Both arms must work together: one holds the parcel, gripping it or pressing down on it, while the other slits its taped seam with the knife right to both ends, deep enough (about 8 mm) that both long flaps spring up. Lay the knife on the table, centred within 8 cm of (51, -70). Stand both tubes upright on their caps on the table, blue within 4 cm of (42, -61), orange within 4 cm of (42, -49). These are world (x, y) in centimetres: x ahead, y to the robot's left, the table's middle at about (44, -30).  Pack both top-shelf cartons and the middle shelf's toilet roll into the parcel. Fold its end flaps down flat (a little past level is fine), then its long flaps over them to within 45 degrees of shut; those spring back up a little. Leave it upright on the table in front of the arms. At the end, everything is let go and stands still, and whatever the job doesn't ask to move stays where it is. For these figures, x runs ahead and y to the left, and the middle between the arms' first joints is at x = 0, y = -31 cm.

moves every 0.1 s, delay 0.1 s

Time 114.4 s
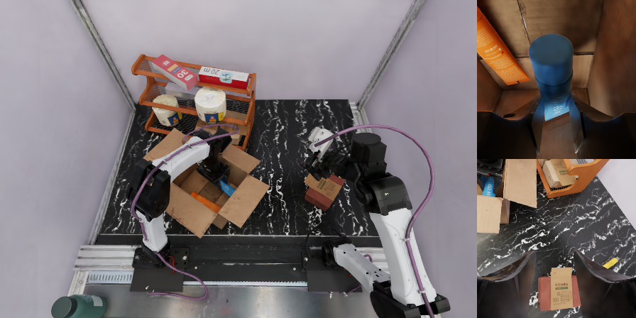C559 R542659349434542562553467578044 L475724357499600498563502578030

R479507490519484485500 L499444503505494499490
R478506491519484486500 L499445504504493498490
R479505492520485487500 L498443502504493497490
R479505493520486488500 L497443499504494496490
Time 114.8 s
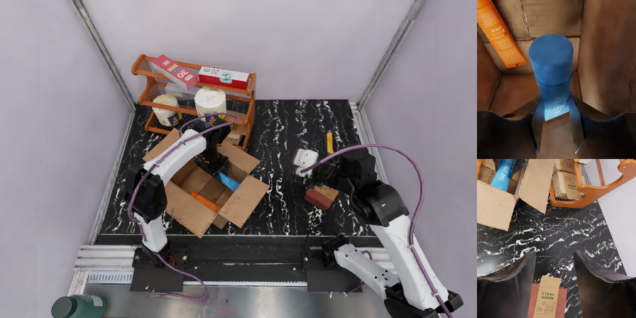C559 R535661343428541556532448579044 L476710359501600502561498580030

R485504496516490490500 L497455496503495497490
R485503496516490491500 L496453494504495496490
R484502495517490492500 L496450494505496495490
R485504495514491493500 L497454495505496495490
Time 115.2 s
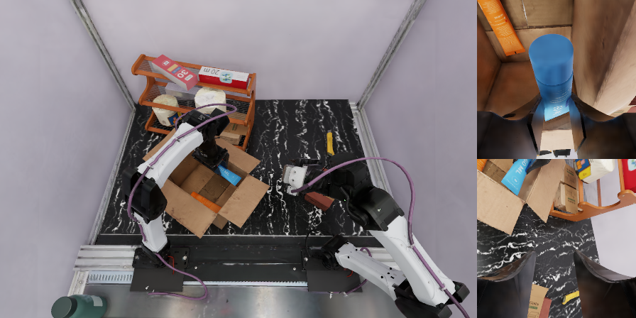C559 R529662340424540551516435574044 L477700360503600505559494581030

R483504493516490493500 L498458490507503493490
R481502493518489493500 L497465482507509491490
R475505489521487492500 L498468475505516490490
R473505488523486492500 L500470471504522490490
